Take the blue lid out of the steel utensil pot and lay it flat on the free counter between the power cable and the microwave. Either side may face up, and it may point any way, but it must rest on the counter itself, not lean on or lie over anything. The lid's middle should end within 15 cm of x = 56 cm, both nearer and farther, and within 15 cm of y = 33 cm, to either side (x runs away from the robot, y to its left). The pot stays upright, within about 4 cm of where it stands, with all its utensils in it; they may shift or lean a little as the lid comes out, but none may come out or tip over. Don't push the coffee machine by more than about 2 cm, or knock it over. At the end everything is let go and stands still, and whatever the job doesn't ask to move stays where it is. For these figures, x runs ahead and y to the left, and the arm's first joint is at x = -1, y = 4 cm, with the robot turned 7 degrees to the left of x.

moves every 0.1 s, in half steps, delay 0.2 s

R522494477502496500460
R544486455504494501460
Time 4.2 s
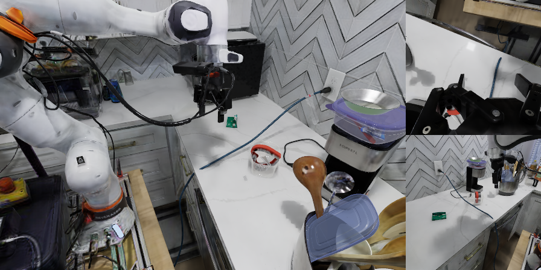C535 R505590389497596474437518575088e398521358

R572476427508490500462
R595468408508486500472
R613462394511484499481
R625460387510482500491
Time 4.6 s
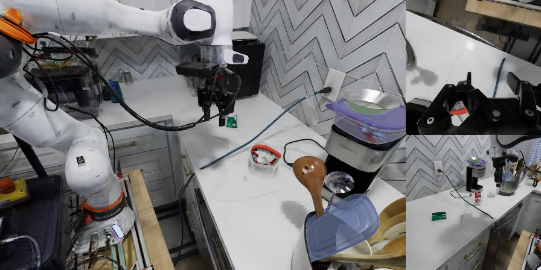C535 R510589383497597476435516574061e399521357

R630458384510482500500
R634458383508480500500
R636458385510480500500
R637460388510480500500
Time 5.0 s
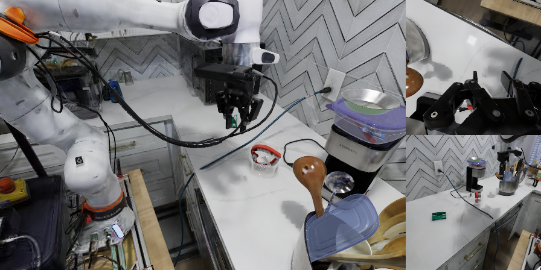C535 R526583364499598483428511569046e408520358

R639464388512480501500
R642466387512480501500
R644474383512480501500
R643478381510480502500
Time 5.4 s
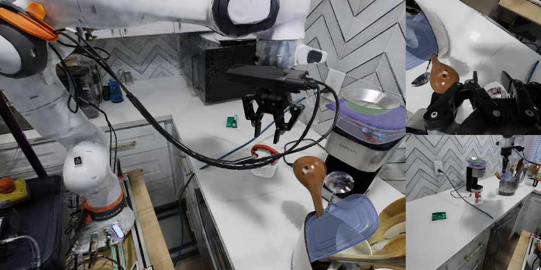C535 R543578347500599489422507563046e423520360

R638486384509480504500
R634490385507480506500
R623494397505482505500
R614498407505484505500
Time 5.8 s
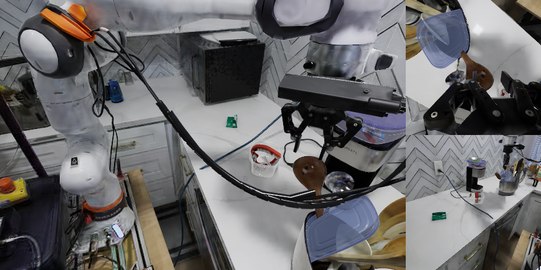C535 R560577329502600496418503557046e444526361

R597500423503484503500
R584498434503486503500
R560494457501488502500
R541492475500490500500
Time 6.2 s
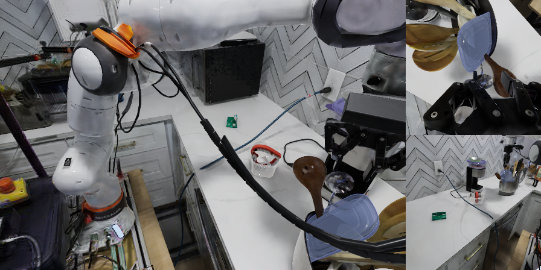C535 R573578317500600500415500552046e463536358

R525490490498492500500
R515488498
R508486500
R507486498
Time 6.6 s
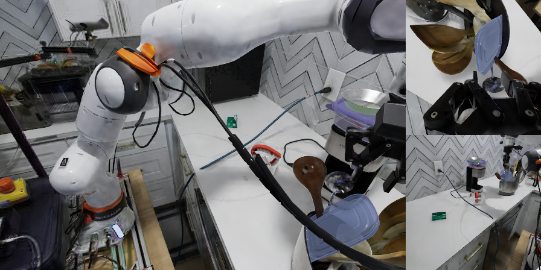C535 R577579314499600499413500550046e471543354

R507488496
R507490496
R506494500
R503496503
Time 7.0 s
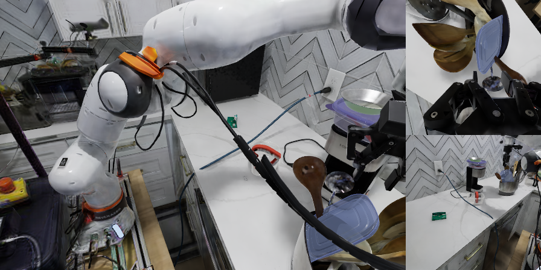C535 R577578314499600500413499549046e472545353

R501498504
hold
hold
hold
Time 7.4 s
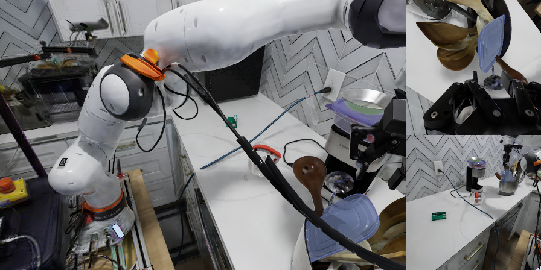C535 R578577314500600500412500548046e473546353

R499524504500500502500
R502546509501498504500
R501568511500496506500
R504580509499494506500
R503580505497496503500
R500572502
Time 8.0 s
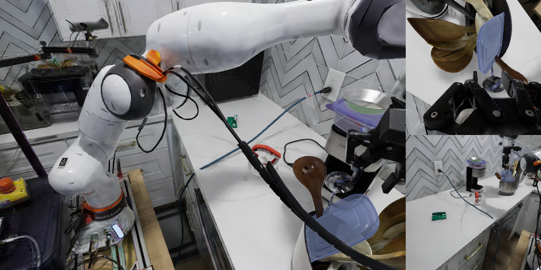C535 R578582315497600502412497547046e473546353

R494560500
R490548500
R485536501
R483528502
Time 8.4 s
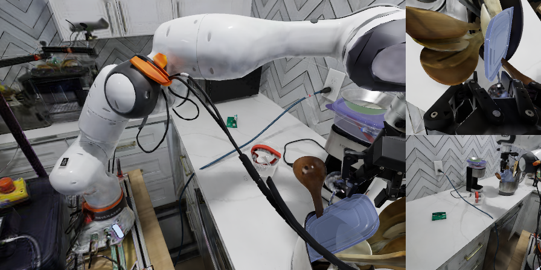C535 R580594315495600501412495547046e473546355

R483516504498498500471
R483508504498498500471
R485502502497498497474
R487500503497498497483
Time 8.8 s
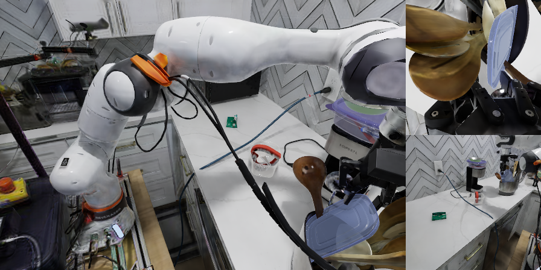C535 R580597315495600502412495547034e472544356

R489502501497498497491
R495510497497498497494
R498520491
R500524490
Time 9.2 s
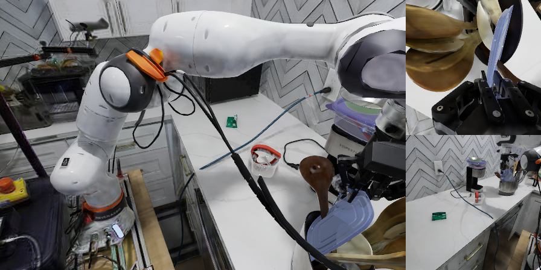C535 R578594317495600502411495546018e471543357

R500524490
R500524490
R502522490
R502522490
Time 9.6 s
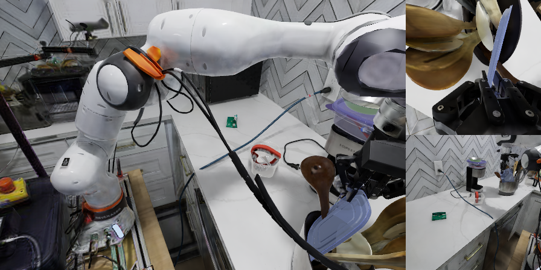C535 R578595317496600501411496546018e470542357

R502522490
R502522490
R493522494498500500482
R484520500498500500482
R471518507498500500482
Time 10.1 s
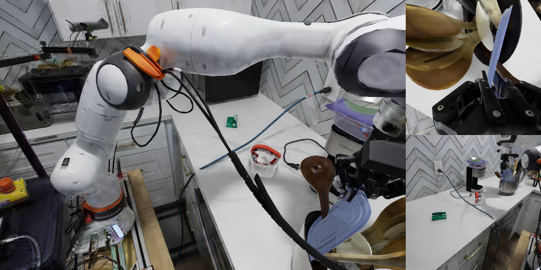C535 R578595317496600501411496546017e469541357

R459516515
R450510520
R443508523
R452492517499504504485
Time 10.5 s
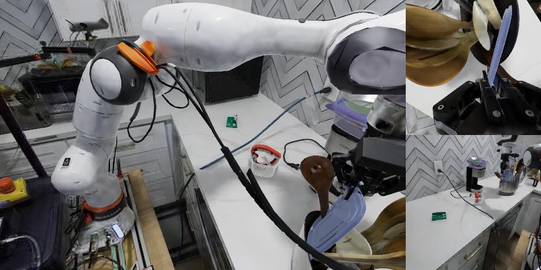C535 R576594318497600500411497545015e466538359

R466476506500504502487
R478456499498504501489
R483440496498506501490
R473422500498506501490
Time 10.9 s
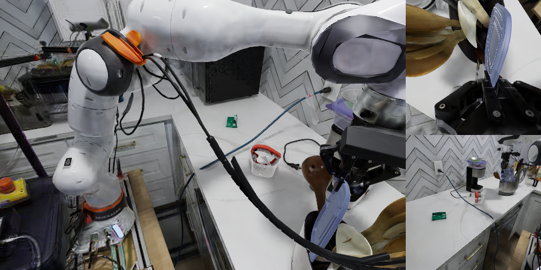C535 R571590321498600500410498544009e461534360

R465410501498506501491
R447410505498506501491
R434412508498508501491
R444442511499508504491
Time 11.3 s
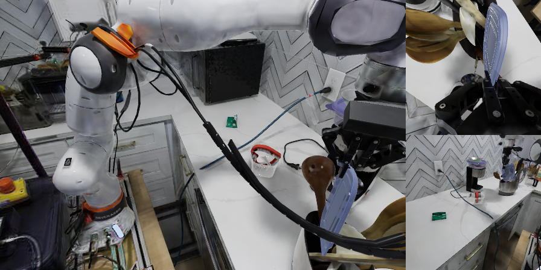C535 R569577321501600499410501543009e458532360

R458470512500508506491
R471498509502508509491
R480512505500508508491
R483516504500508508491
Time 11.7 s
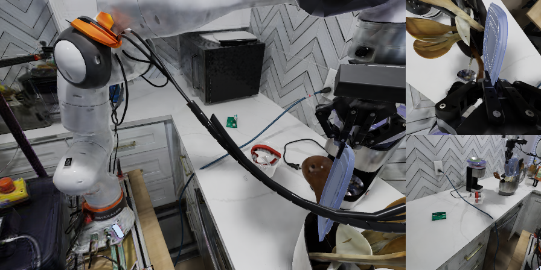C535 R564568322503600498410503543009e453529360

R484514504500508508491
R486512505500506506491
R491506502
R494502499
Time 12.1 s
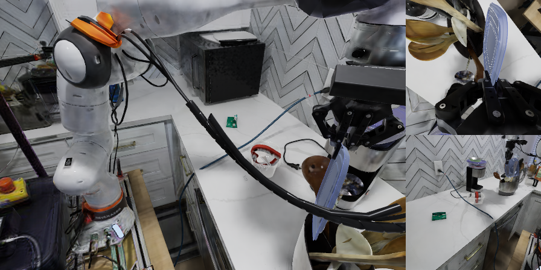C535 R563569322500600498411501545009e453529360

hold
hold
hold
hold
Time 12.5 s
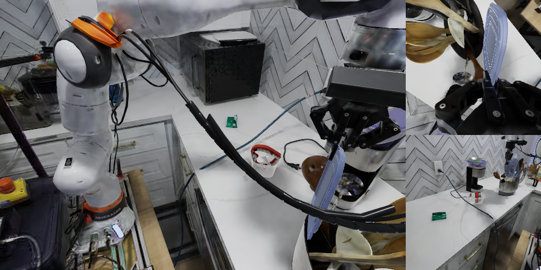C535 R562570322499600498411500546009e453529360

hold
hold
R475490518
R448484534
R425480568501500496491
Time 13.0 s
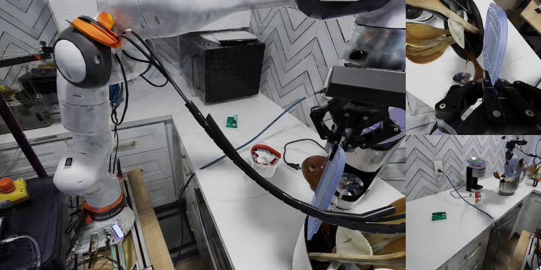C535 R562570322499600498411500546009e452529360

R412480596500500490491
R418492630499498477491
R426504655498498468491
R439520672497496462491
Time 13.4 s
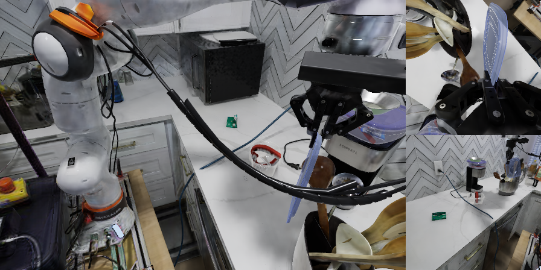C535 R553566333500600496412502547009e438524361

R445530680496496460491
R454536678494498459491
R459538673494498459491
R464536668494500459491
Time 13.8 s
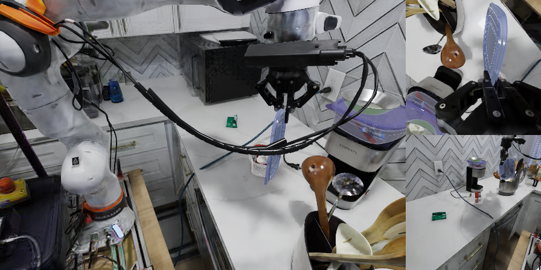C535 R546568359517598493413518545009e417520360

R468534663494500457491
R471530660494500457491
R473528660494500459491
R474526661494500459491
